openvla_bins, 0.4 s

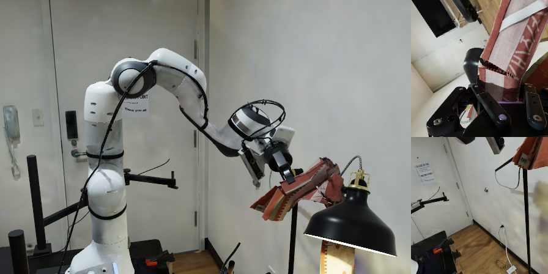R 247 142 1119, 17 56 -81, 43 70 57, 56. Camera 850, 0 -96 -26

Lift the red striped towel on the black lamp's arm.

129 144 128 132 129 106 43
